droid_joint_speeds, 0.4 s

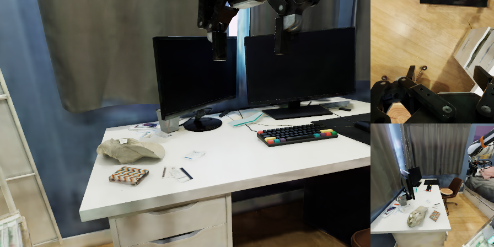R joints -10 -23 -14 -134 -11 109 -20, 367 -198 356, -10 -5 -99, -4 100 -5, 87. Camera 122 -396 371, 56 78 -29, 79 -60 -8

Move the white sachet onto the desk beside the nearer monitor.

[0.17, 0.11, 0.20, -0.10, 0.13, 0.20, 0.27, 0.01]
